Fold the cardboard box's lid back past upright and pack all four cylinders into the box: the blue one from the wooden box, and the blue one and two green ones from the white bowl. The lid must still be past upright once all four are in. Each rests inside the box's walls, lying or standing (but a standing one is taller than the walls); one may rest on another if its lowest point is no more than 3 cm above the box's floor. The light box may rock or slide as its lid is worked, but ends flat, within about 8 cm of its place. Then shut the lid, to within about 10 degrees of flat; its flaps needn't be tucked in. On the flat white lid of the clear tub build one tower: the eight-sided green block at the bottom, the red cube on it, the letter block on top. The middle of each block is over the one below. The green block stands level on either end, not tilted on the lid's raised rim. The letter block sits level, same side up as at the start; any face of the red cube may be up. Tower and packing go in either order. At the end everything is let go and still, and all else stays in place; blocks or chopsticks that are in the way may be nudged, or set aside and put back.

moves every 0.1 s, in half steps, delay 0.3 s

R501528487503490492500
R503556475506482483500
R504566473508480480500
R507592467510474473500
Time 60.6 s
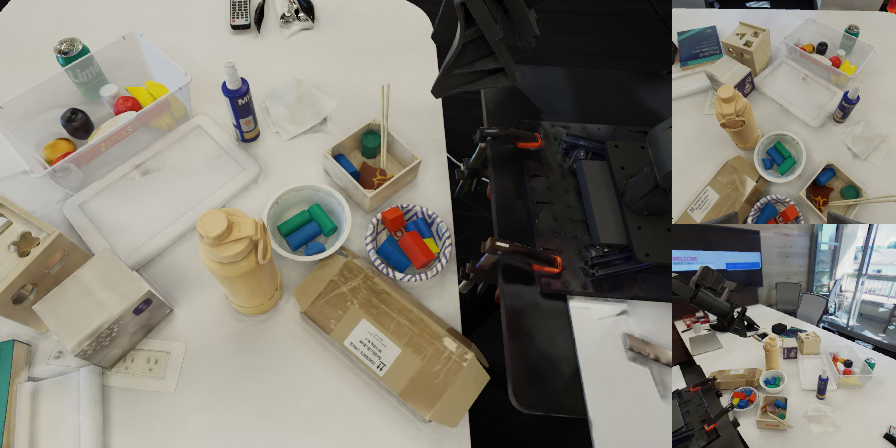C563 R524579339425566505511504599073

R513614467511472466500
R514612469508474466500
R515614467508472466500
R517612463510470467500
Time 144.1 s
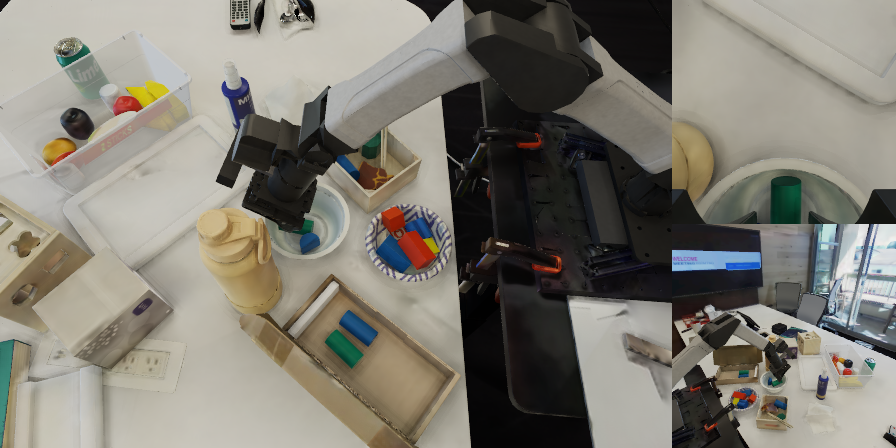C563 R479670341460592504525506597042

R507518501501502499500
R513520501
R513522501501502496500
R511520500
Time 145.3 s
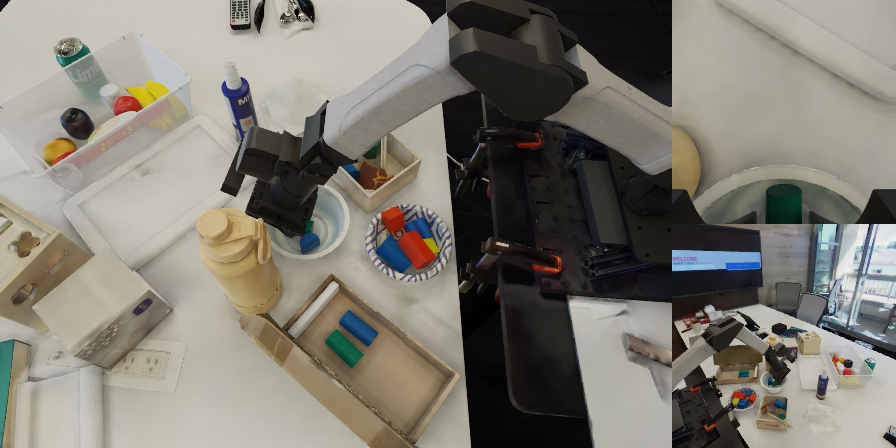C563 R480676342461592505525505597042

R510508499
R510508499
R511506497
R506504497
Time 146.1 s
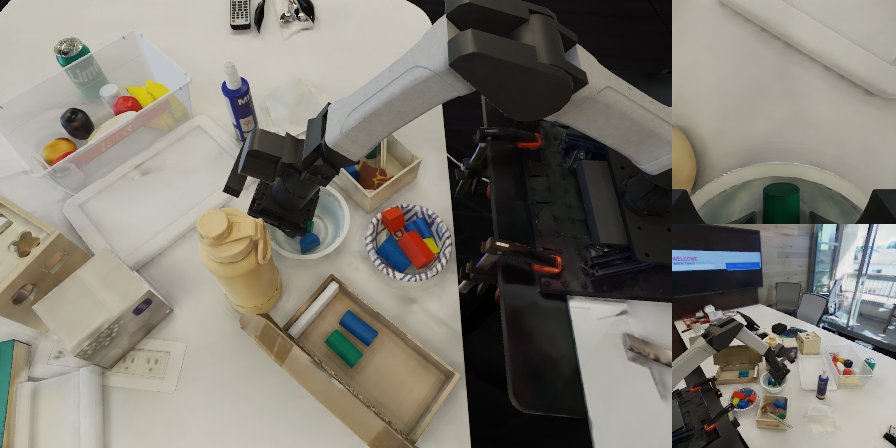C563 R481677342461592506525505597042

R499498499499500499460
R499498499499500499473
R499498499500500500476
R499498499500500500476
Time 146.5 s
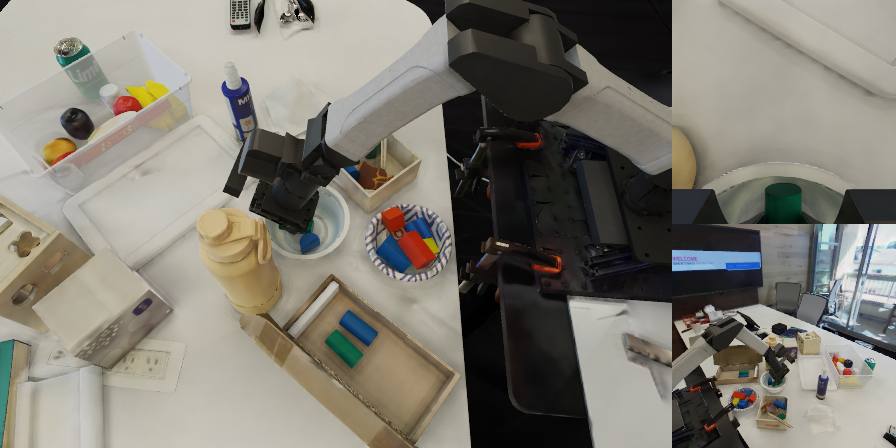C563 R481677342461592506525505597026

R499498499500500500476
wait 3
R496498501
R497498500
R496498501
R496498501
R496498501
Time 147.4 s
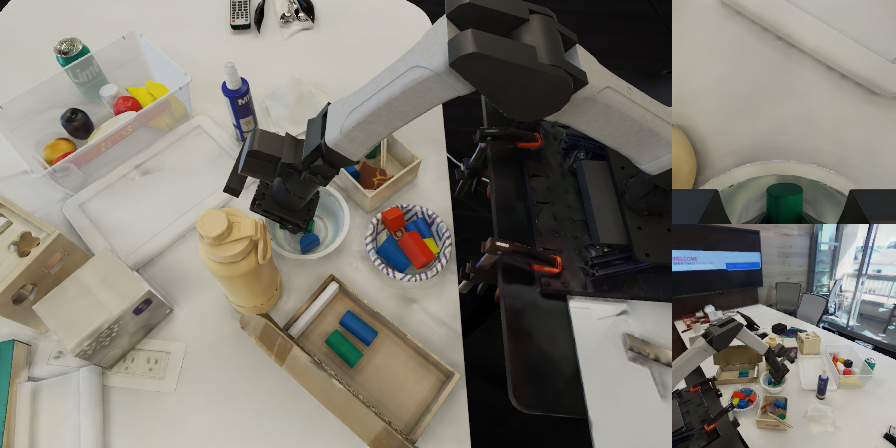C563 R481677342461592506526505597025

R496498499
R497498500
R496498501
R496498501
R497498500
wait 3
R484458501500500506490
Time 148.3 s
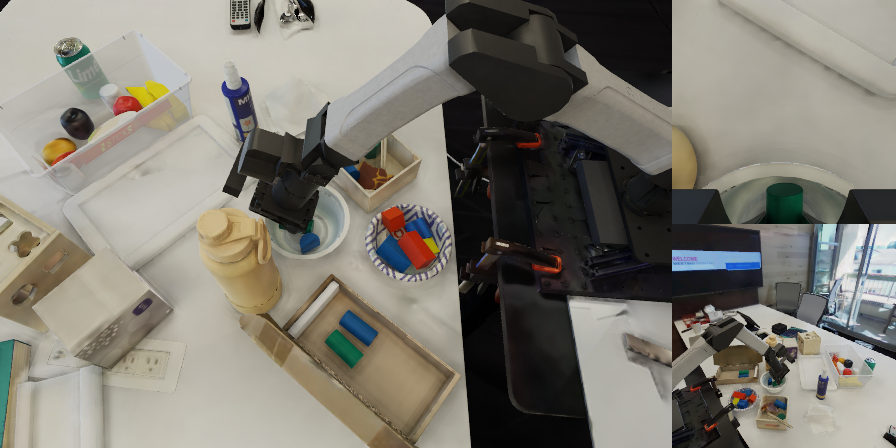C563 R481676342461592506526505597025

R472416503500500511490
R470390502500500514490
R465362502501500518490
R460336503500500523490
R465330502500500523490
R494344486496512521490
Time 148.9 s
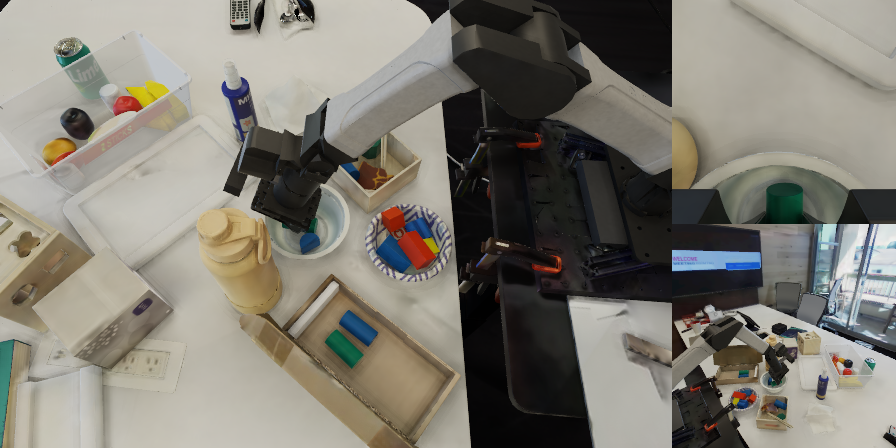C563 R482673342464593505526504597025

R521358473489522520490
R555400462487528516490
R571442449487526510490
R580474442489524506490
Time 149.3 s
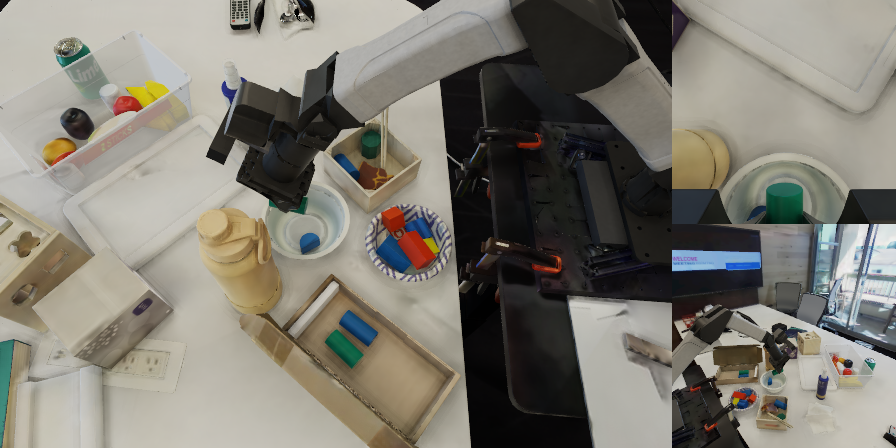C563 R480653341457590506528507596025

R563486456490518501490
R561482459490518504490
R558472459490520510490
R571468452489522511490
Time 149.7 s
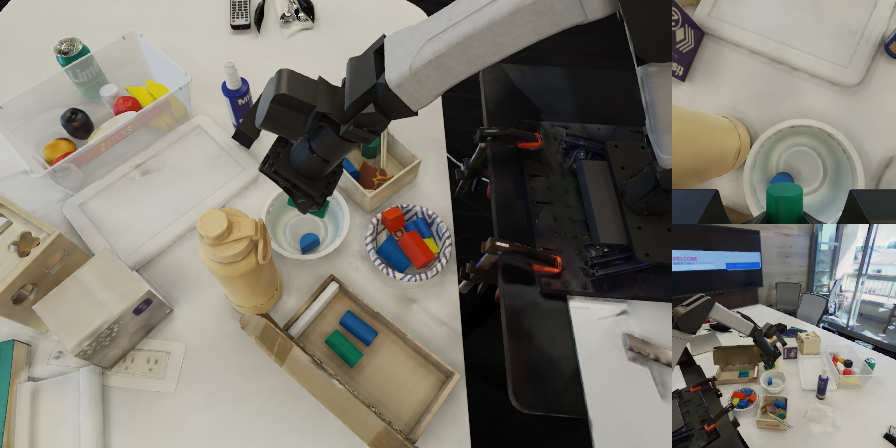C563 R490646334454589506539513591025

R552470459492518511490
R546476453492518509490
R549484447492522509490
R561488436489524509490
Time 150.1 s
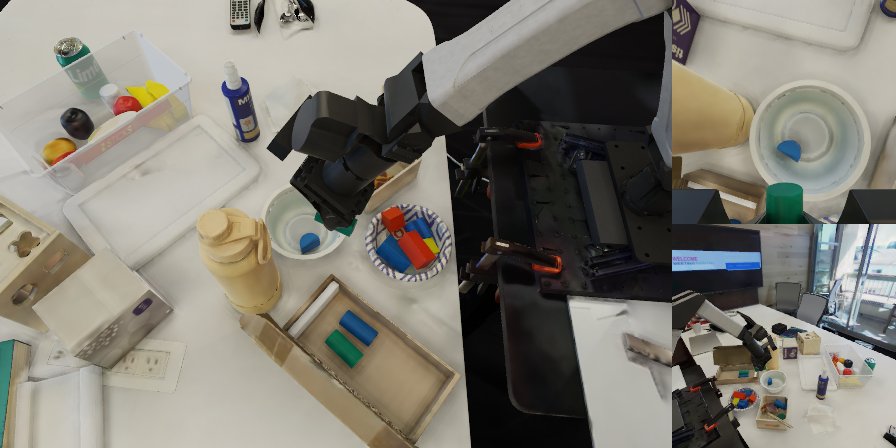C563 R499647329454589507545517587025

R546486450490520507490
R535488448489522509490
R528492441490524510490
R535496428489526511490
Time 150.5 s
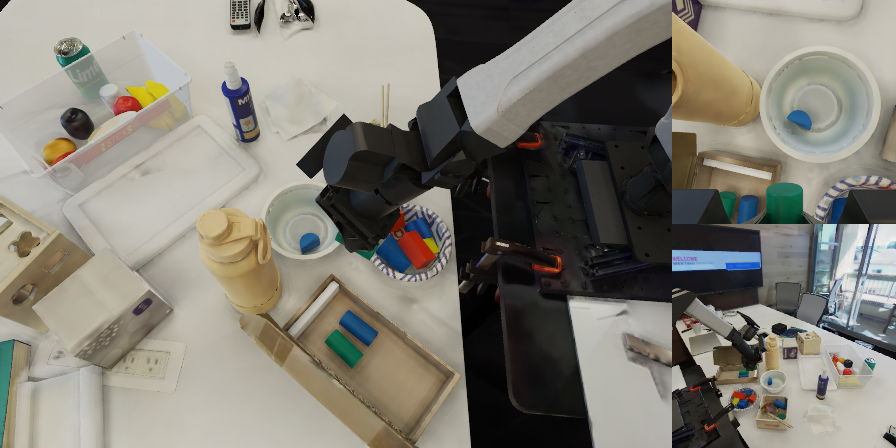C563 R508647318453588507553522582025

R529494445490522510490
R517492452489522509490
R504492450490522510490
R498498442490522510490
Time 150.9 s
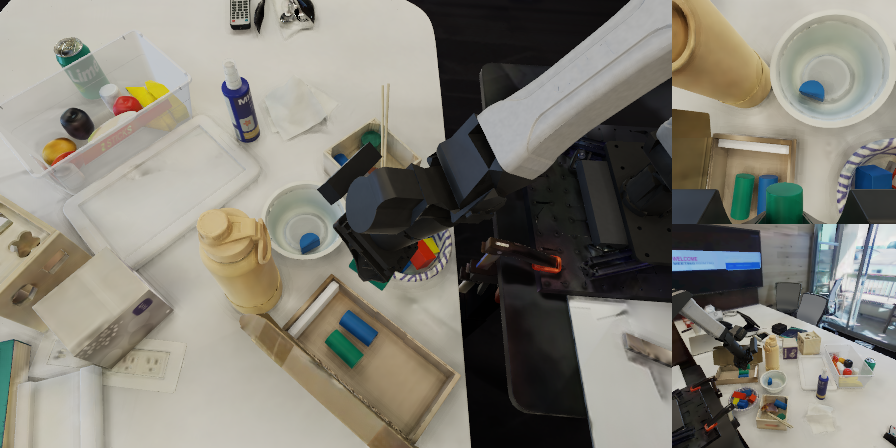C563 R513650307452587508559526577025

R497506429490520510490
R495516425489524509490
R495516422489526509490
R494514418487526510490
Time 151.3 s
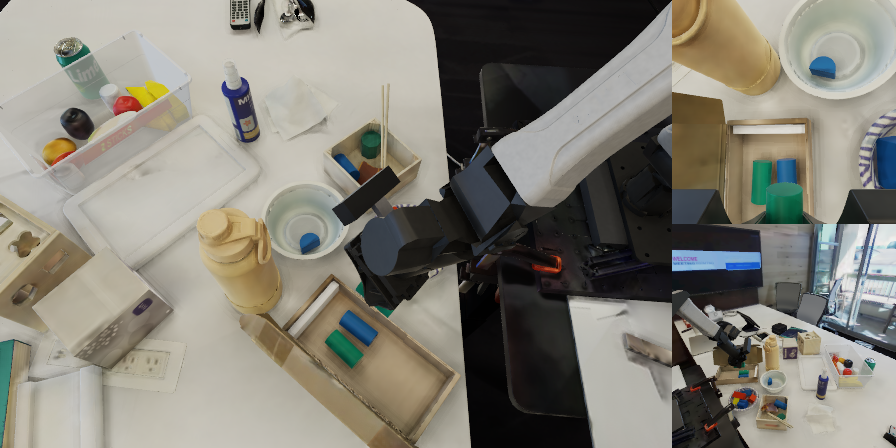C563 R515650298450586509564531570025

R493506439489522509490
R494520449490522507490
R496536451492522506490
R497542455493520504490
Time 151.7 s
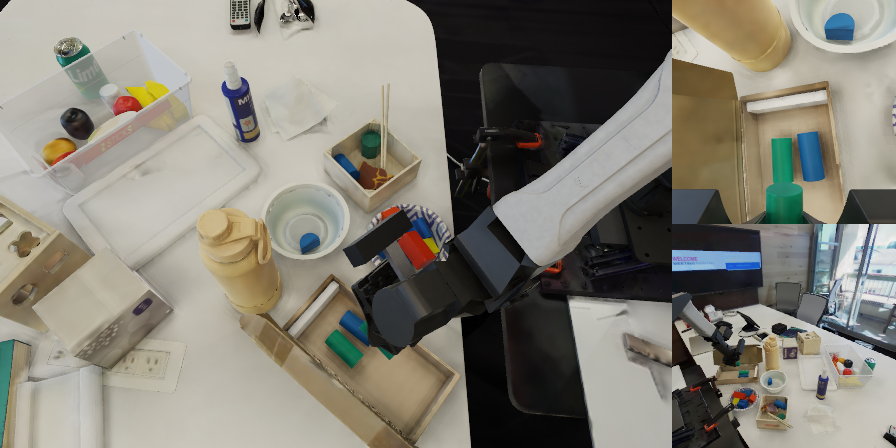C563 R516655286449585509569534564025

R501550465493514504490
R496548479494508506490
R493542490496506504490
R500538497
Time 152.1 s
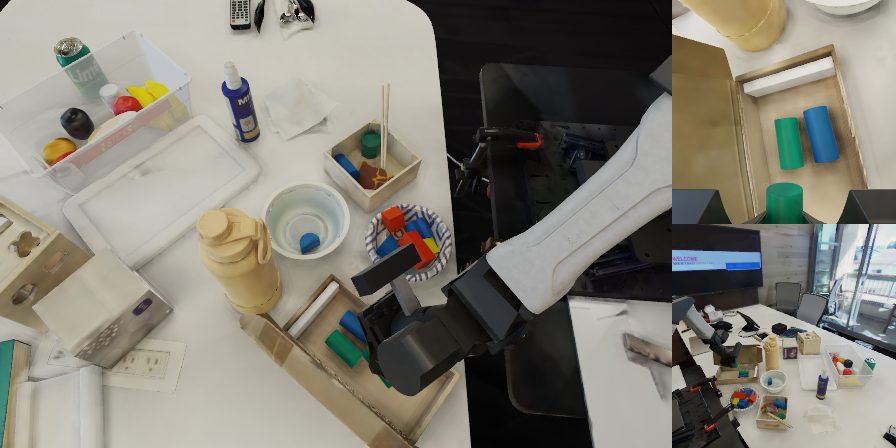C563 R517662277449585512574537556025

R501528496499502501490
R503522497
R504520499
R504516499500500500490
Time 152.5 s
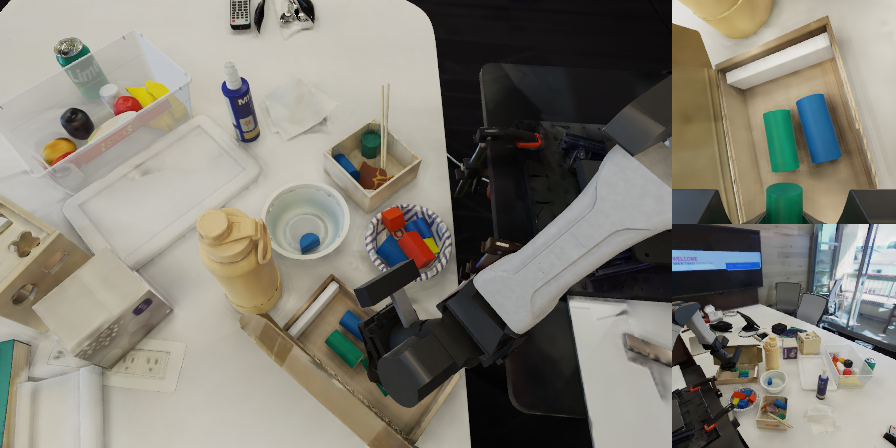C563 R517671276449585512576538553025

R508516500
R507516499
R506516497
R507514499
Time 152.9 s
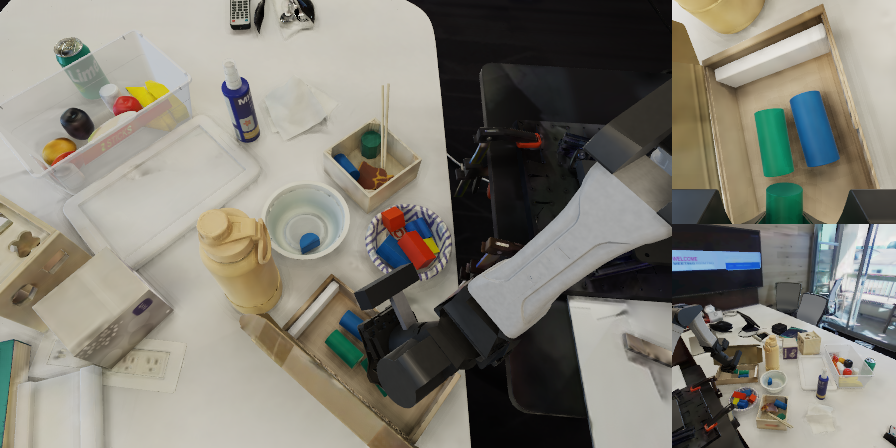C563 R517674276449585512576538553025

R507508499
R507504499
R507502499
R506502500
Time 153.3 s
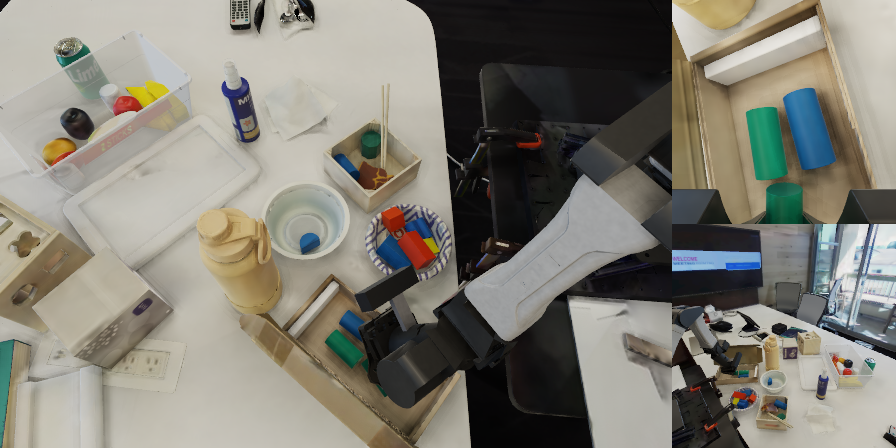C563 R518677276449585512576538553025

R507502499
R507502499
R507502501
R508504503
R509504506
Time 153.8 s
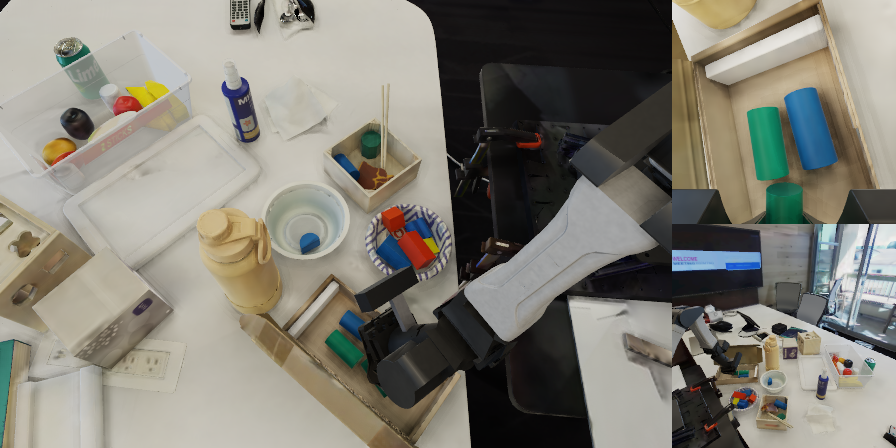C563 R517677276448585512576539553025

R509504506
R507504504
hold
hold
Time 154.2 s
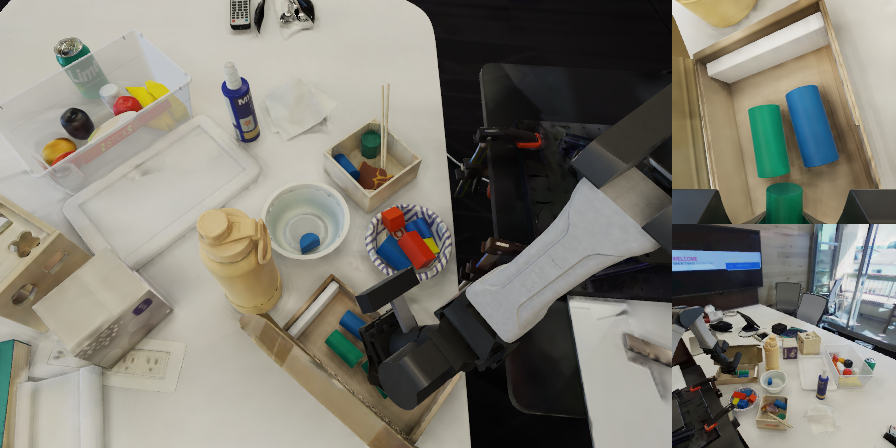C563 R518677276448585512576539553025

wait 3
R500498500501500499515
R500498500501500499515
R500498500501500499515
hold
R496498499
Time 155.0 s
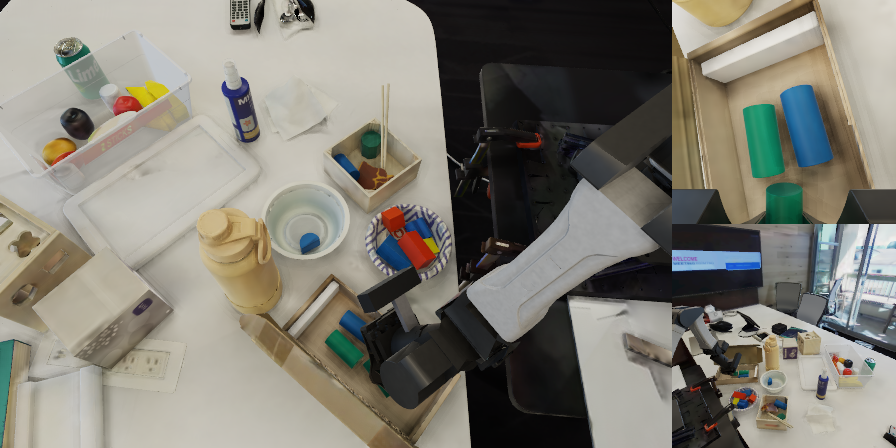C563 R519677276449585512576538553033

R494496497
R493496496
R482460487494500506500
R472422480490500513500
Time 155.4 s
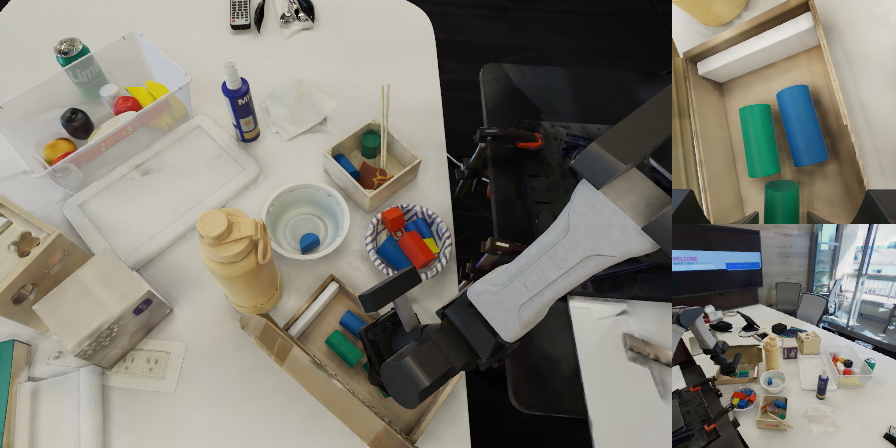C563 R519678276450585513576537553039

R474408483492500511500
R479400487493500510500
R490420496497500503500
R500442503500500500500
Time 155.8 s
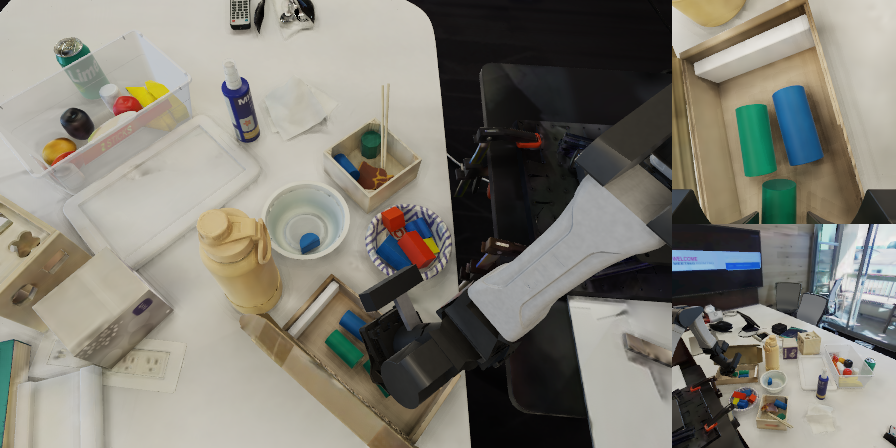C563 R519675277450586513576536553039

R494452528
R483450551496500504500
R489454574
R492464588499496499500
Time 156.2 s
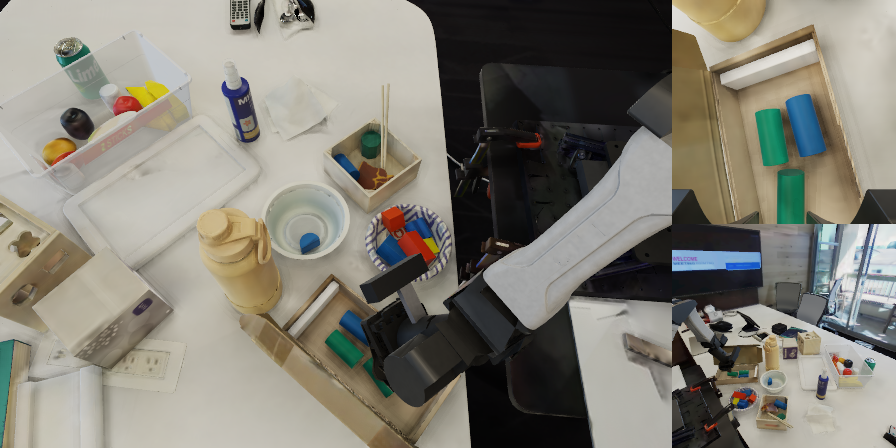C563 R520667277452586514577534554039

R500470588499492496500
R502470581497490497500
R503468579499490499500
R503468579499490499500
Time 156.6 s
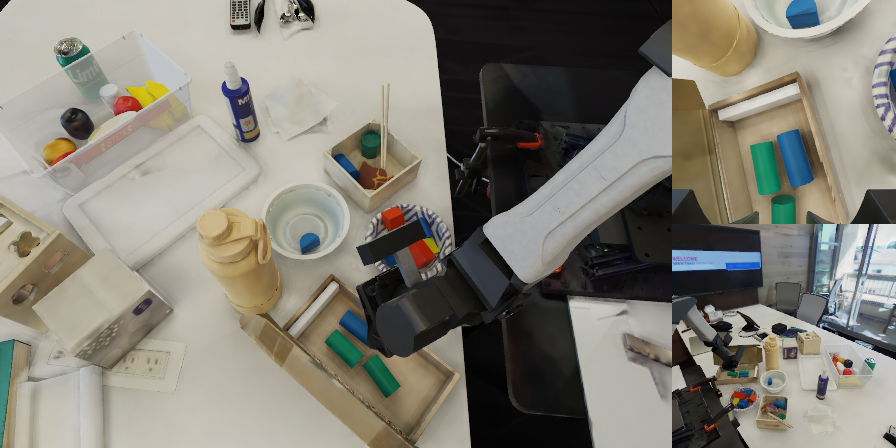C563 R518662287451586516578535551039

R502470578499488499500
R502472581499488499514
R503474579499488499514
R505476578499488499506
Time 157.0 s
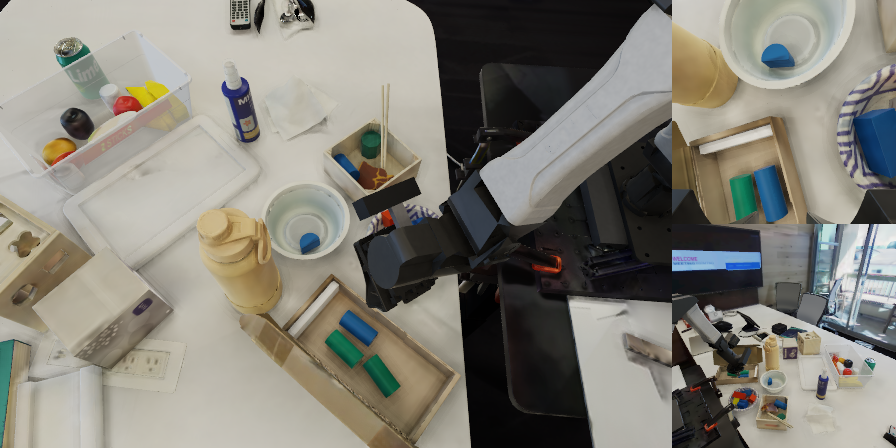C563 R518659301454587516580533551039

R503478579497488500500
R505482581497488500500
R505484581499488499500
R506486579500486500489
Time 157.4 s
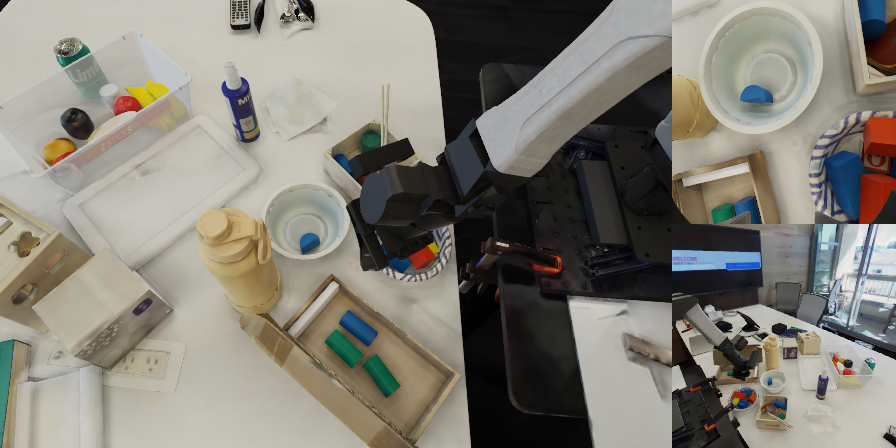C563 R518657317456588517581530551053

R503488579500486500489
R502488578499488501500
R497490579499488501500
R493494581500488503500
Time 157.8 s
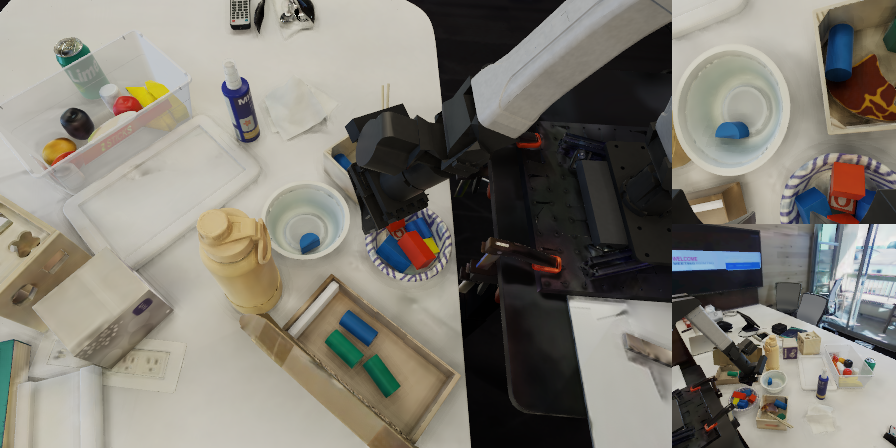C563 R519657332459590517581528551041

R488496581500488503500
R486502582500488500500
R490508581500486500500
R495508576501488499500
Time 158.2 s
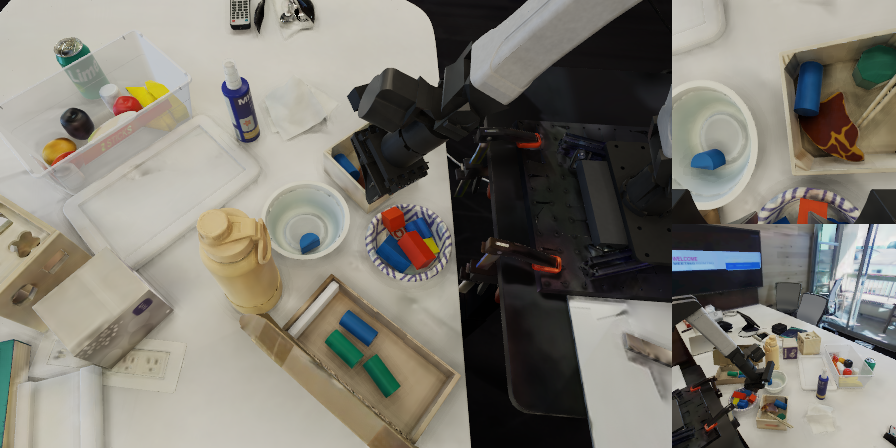C563 R520657346460590517582527551041

R497506554500488500500
R495504545500488500500
R493502538499490499500
R493502541500492500500
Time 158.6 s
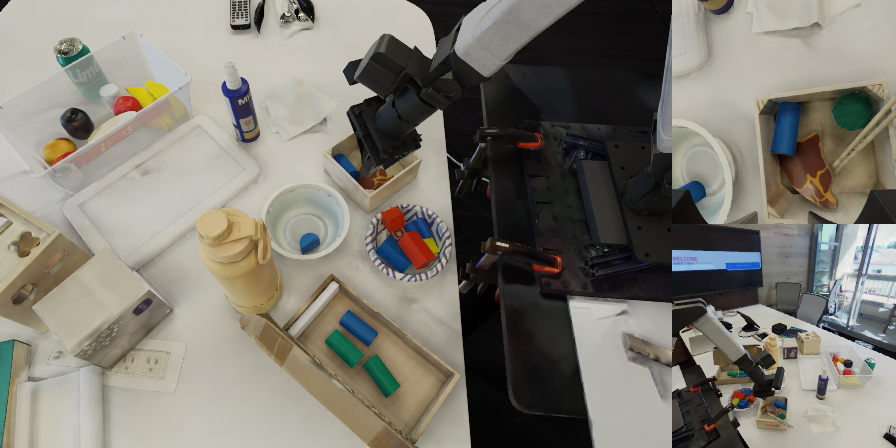C563 R519658360461590517582525552041

R493502538499492501500
R496502533499492501500
R496502527499492501500
R496502524499494501500
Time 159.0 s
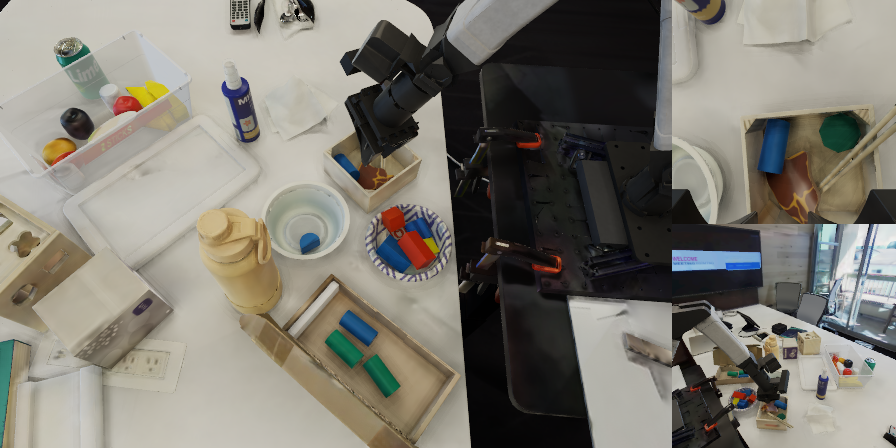C563 R519659365462591517581524554041

R494500523
R496500524
R496500524
R496500518
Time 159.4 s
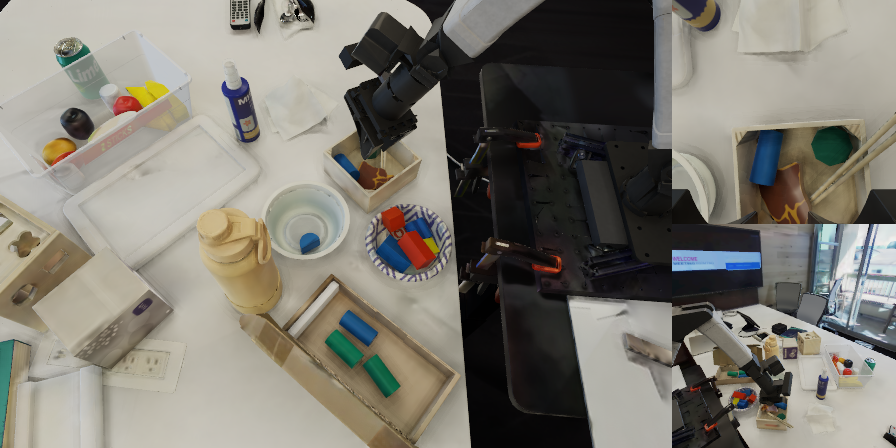C563 R519660369462591516580524554041

R496500513
R496500507
R496500507
R496500507
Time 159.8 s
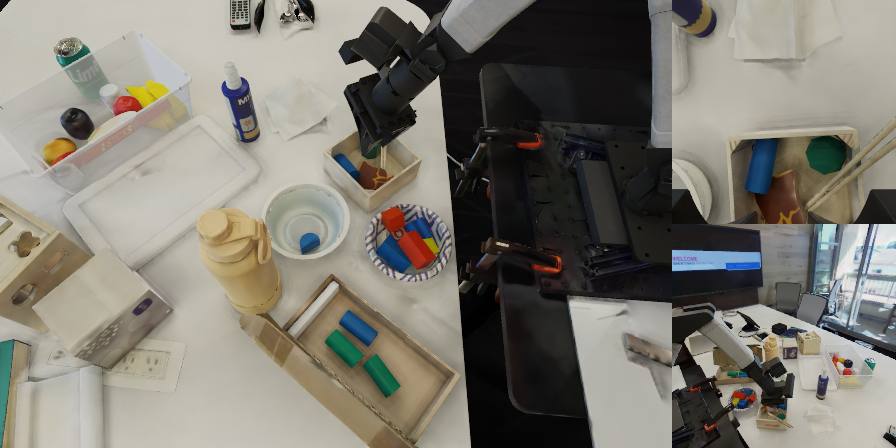C563 R519660372462591516580524554041

R496500507
R497498506
R499498504
hold
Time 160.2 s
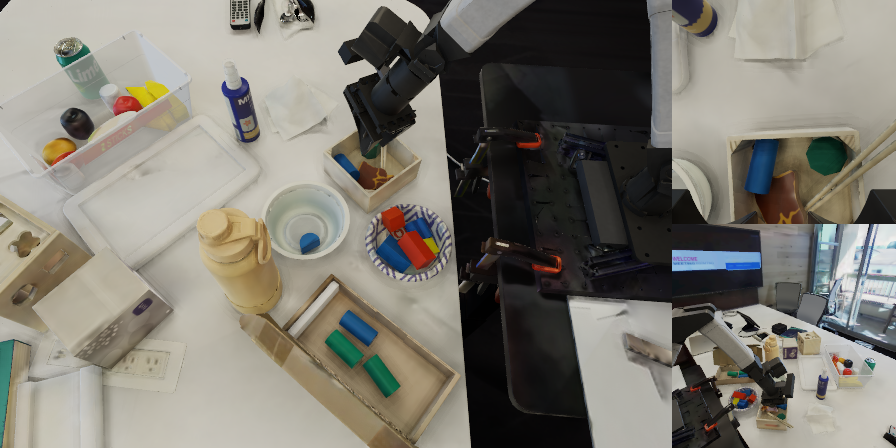C563 R518660372462591516580524555041

hold
hold
hold
R486528497497502506500
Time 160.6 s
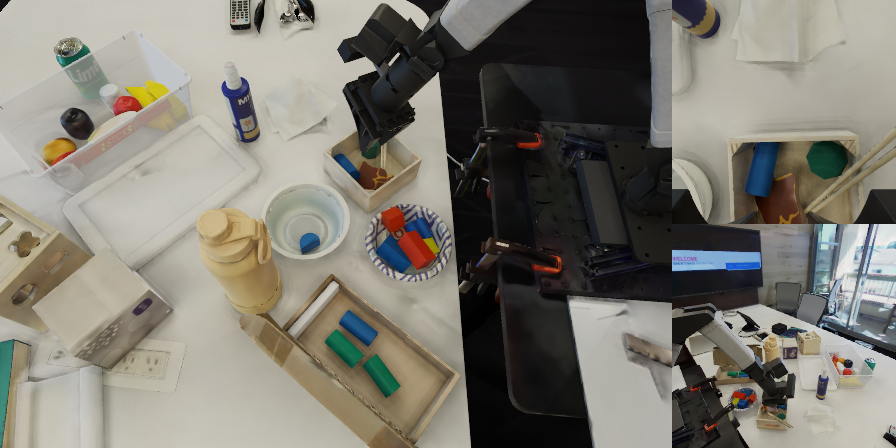C563 R518660372461591515579525556041

R473552496493504510500
R472562492490504510500
R473554487489506511500
R466536492493506516500
R463524494494508517500
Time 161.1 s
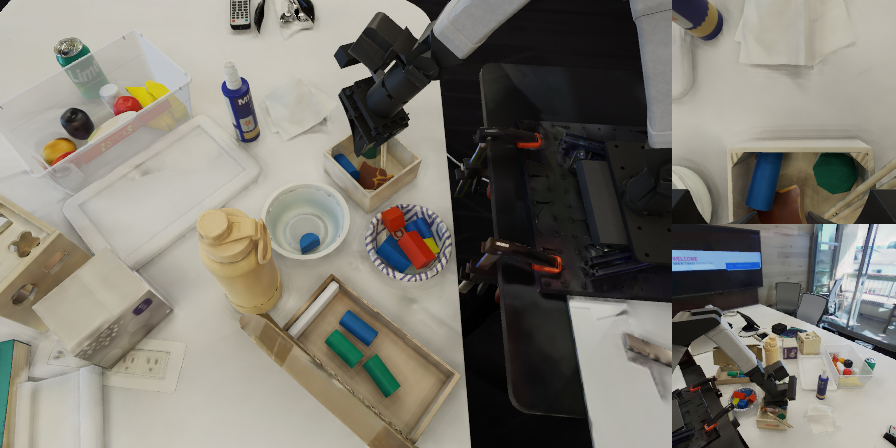C563 R516665373458590514578528556041

R475512494494506511500
R484518493496506507500
R490522496497504506500
R493526496499504504500
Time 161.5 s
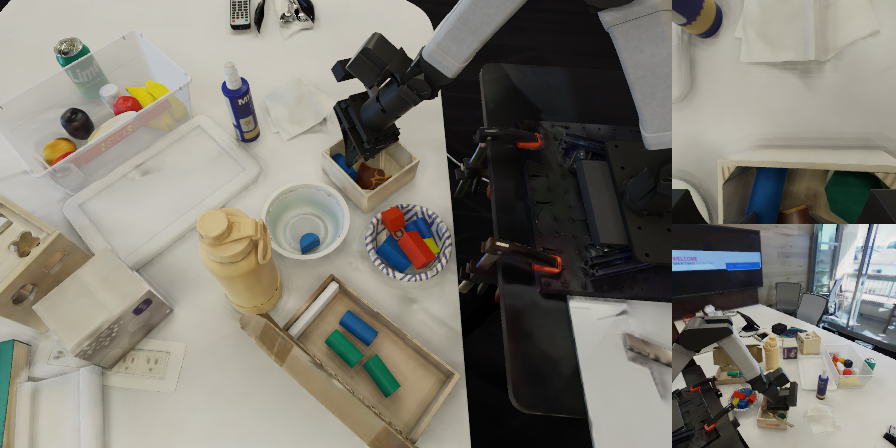C563 R511672372452587512576535554041

R501524496
R501508499500504500500
R497494500501504501500
R497492503
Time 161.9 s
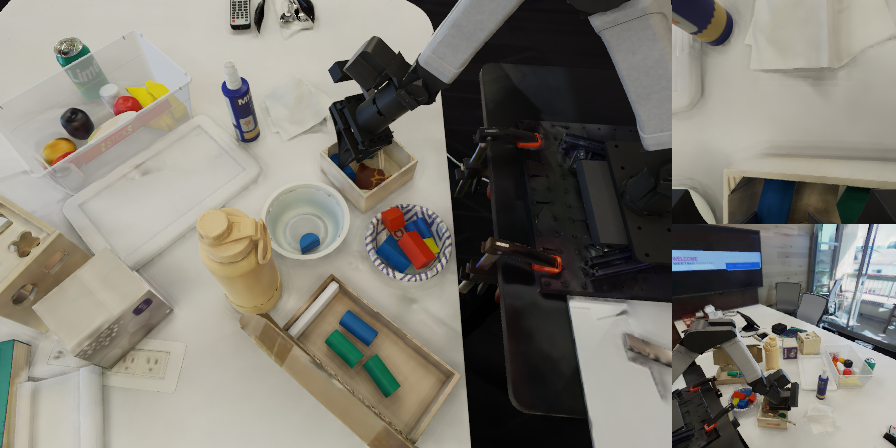C563 R508674372447584511574539554041

R497492503
R497492503504504501500
R496492504504504501500
R497492503504504501500
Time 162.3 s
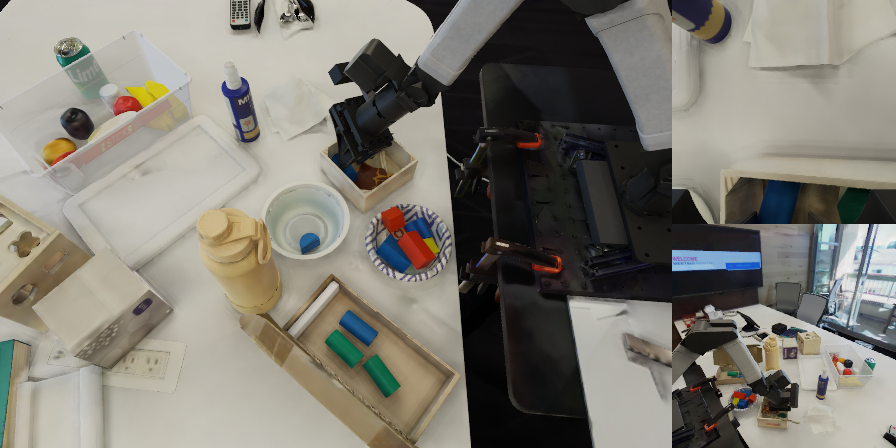C563 R508674372447584511574540554041

R497492503
R499492501
R500494500
R501494499
R501494496
R501494496
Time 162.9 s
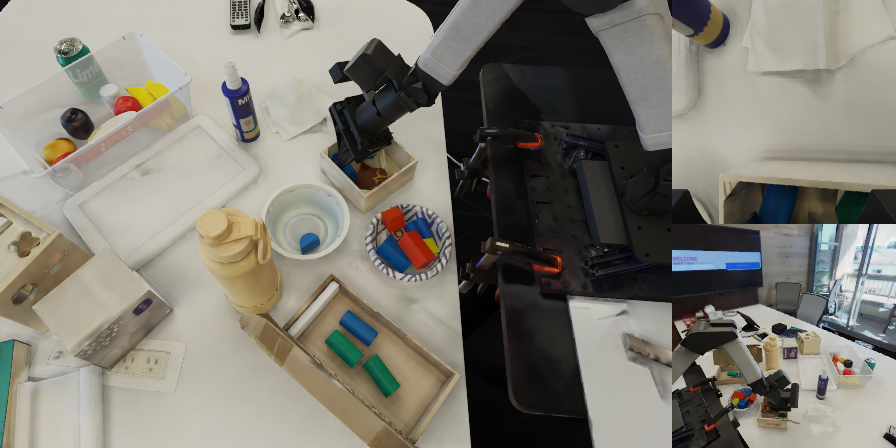C563 R508674373447584513575539553041

R500494497
R500494497
R500496497
R499496499
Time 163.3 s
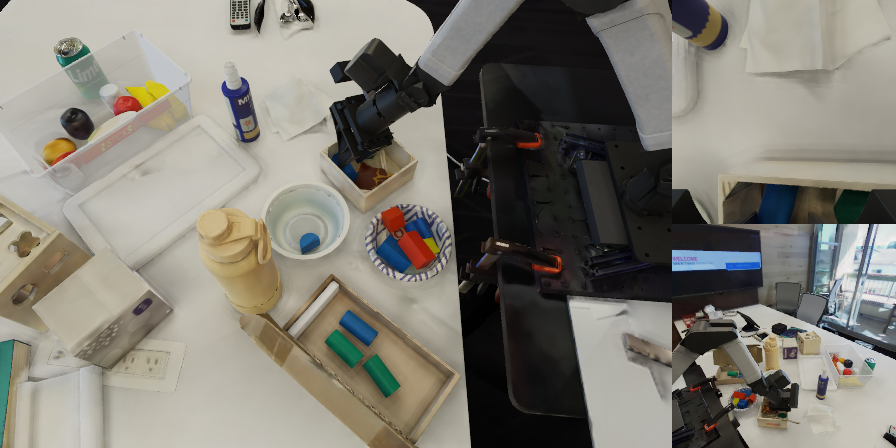C563 R508674373447584513576539553041

hold
hold
hold
R503514494499500499500
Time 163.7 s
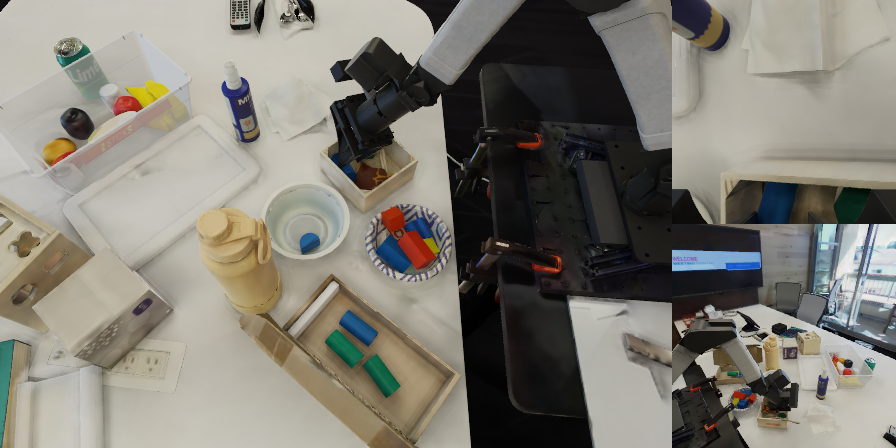C563 R508673373447584513575539553041

R507524493497500497500
R511532491496500496500
R514536491494502494500
R511538491493502496500
R508540491494502497500
R508538491493502499500
R508538491493500499500
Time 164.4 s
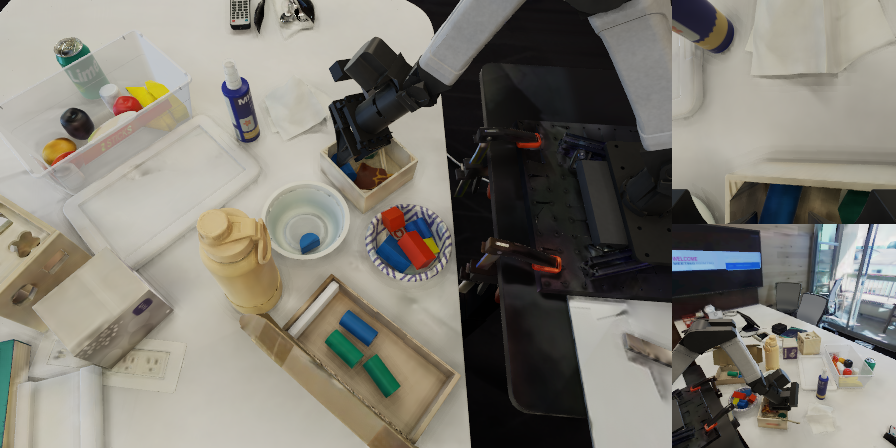C563 R507673373446583514575540553041

R507532490493500499500
R507528490494500497500
R511530489493500496500
R511530489493500496500
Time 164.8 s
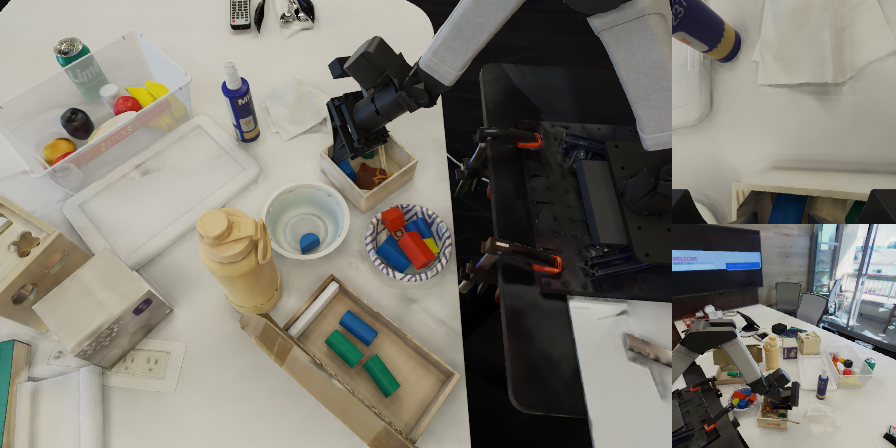C563 R505672374443581515574542553041

R513530490493500496500
R513530490493500496500
R513530490494498494500
R513532490494498494500
R513530490494500494500
R510524493
R504510499
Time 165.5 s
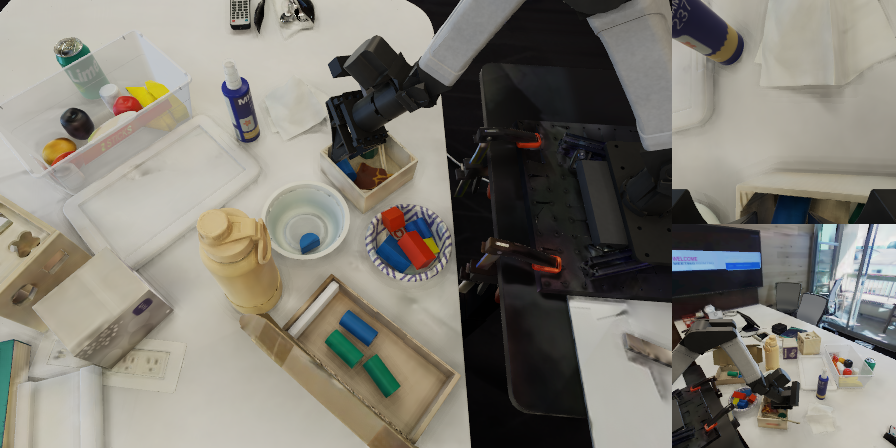C563 R505672374442580515574543552041

hold
hold
hold
R499500501500500500460
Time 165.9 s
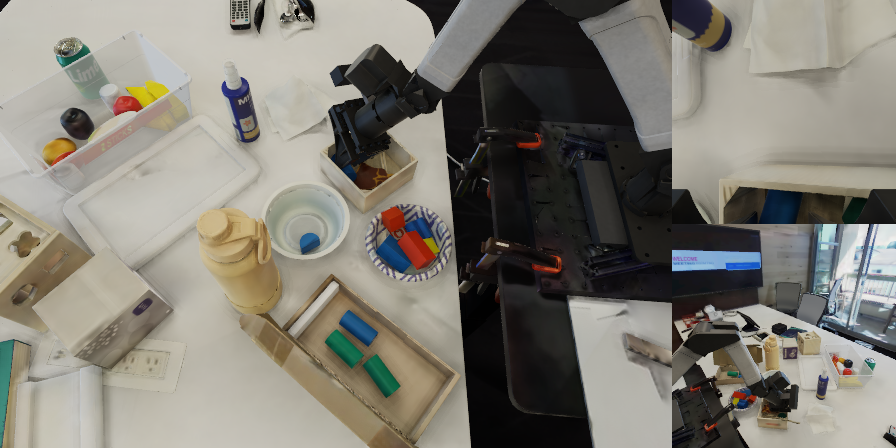C563 R506676372444582513574542552041

R499500501500500500460
R499500501500500500472
R499500501501500501474
R499500501501500501474
R499500501500500500474
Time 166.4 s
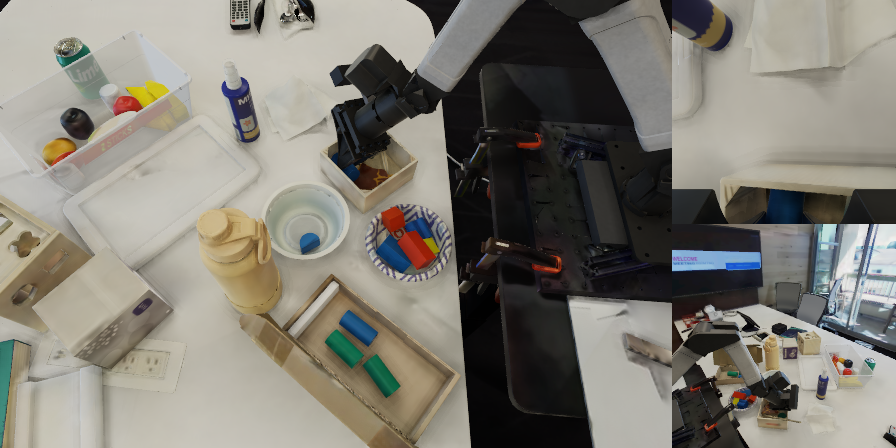C563 R506676372444582512574543551027

R504472501501500501490
R507442501503500503490
R513426501
R509412506
